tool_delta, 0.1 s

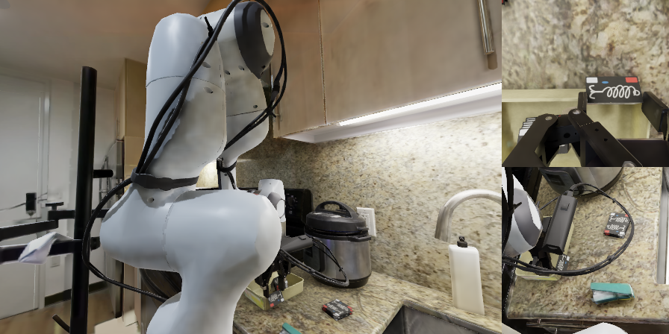R 59 349 648, 0 100 0, -82 0 -57, 55. Camera 404, 0 -6 100, 100 4 0

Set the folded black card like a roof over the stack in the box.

R501498491500500500497
